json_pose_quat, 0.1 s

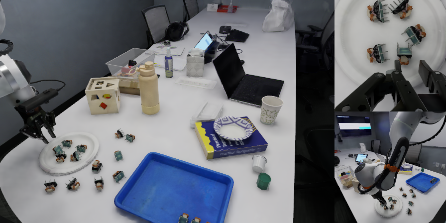R 447 319 78, -1 -31 -95, -100 5 -1, 32. Camera 20 -385 641, 76 34 -56, 38 -92 -4
{"arm": {"position": [0.447, 0.319, 0.078], "rotation": [0.113, 0.681, -0.714, 0.112], "gripper": 0.032}}

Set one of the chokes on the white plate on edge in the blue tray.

{"arm": {"position": [0.454, 0.326, 0.039], "rotation": [0.103, 0.679, -0.719, 0.107]}}
